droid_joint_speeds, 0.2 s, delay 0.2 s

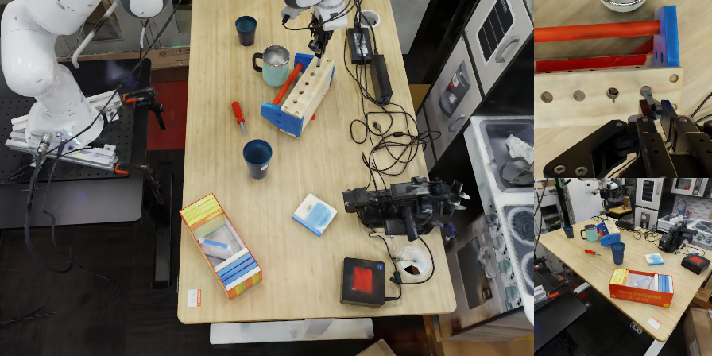R joints 12 49 2 -72 -3 122 50, 732 174 180, 0 0 -100, 59 80 0, 16. Camera 508 -780 1244, 3 45 -89, 100 -6 0

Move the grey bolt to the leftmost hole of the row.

[0.00, 0.08, 0.00, 0.01, 0.00, 0.08, 0.00, 1.00]
